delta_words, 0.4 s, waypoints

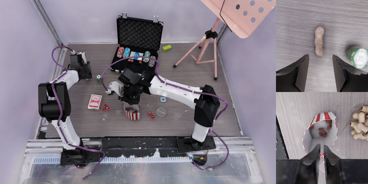R -44 804 371, -44 90 4, 8 0 100, 8. L -334 895 604, -10 76 65, 99 0 15, 44. Camera 955, 0 88 47, 100 0 0

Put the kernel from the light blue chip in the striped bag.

R right 42 up 9 away 18 tipleft 3 open 19 L open 1
